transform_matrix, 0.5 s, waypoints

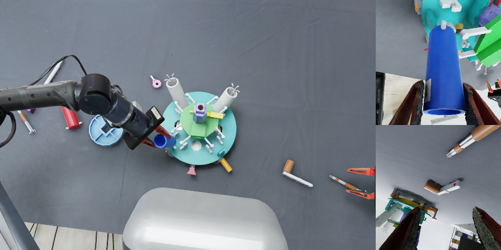R 300 -408 95, 17 68 -71, -94 -12 -33, 47. L 338 108 187, -17 -54 -82, 69 -66 29, 34. Camera 159 23 1027, 26 3 -96, 10 -99 0
right matrix: 0.310 -0.936 0.165 0.300 -0.721 -0.118 0.683 -0.408 -0.620 -0.331 -0.711 0.095; gripper: 0.047
left matrix: 0.704 0.690 -0.169 0.338 0.518 -0.661 -0.543 0.108 -0.487 0.295 -0.822 0.187; gripper: 0.034

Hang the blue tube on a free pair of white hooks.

right matrix: -0.291 -0.936 0.199 0.278 -0.789 0.353 0.503 -0.474 -0.541 -0.010 -0.841 0.051; gripper: 0.048
left gripper: 0.020
